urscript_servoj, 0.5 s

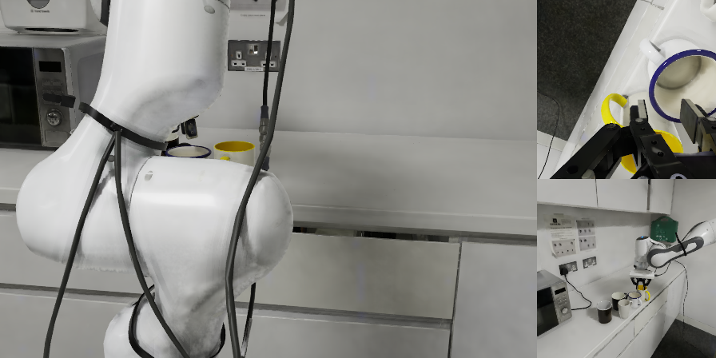R joints -5 21 23 -95 -17 116 86, 650 144 135, 7 -12 -99, 88 47 1, 35. Camera -537 -186 435, 94 14 -31, 15 -99 0
servoj([-0.0797, 0.3660, 0.3956, -1.6635, -0.2988, 2.0275, 1.5062])
rq_move(154)

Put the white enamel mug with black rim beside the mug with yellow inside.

servoj([-0.0878, 0.3490, 0.3992, -1.6855, -0.2976, 2.0272, 1.5112])
rq_move(153)
